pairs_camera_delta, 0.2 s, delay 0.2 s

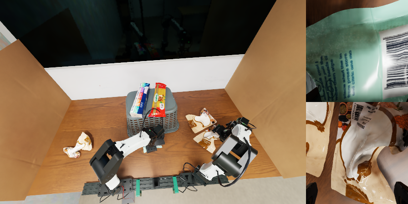R 452 234 815, -9 34 94, 65 73 -20, 78. L -16 308 820, 0 50 87, 25 84 -48, 60. Camera 894, -3 -63 -77

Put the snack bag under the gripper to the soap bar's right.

R: position x=-3 y=+15 z=+12 rotation rx=+0.0 ry=-3.2 rz=+3.2 grip=-1 | L: position x=+12 y=+2 z=+8 rotation rx=-1.2 ry=-1.1 rz=-0.6 grip=-41
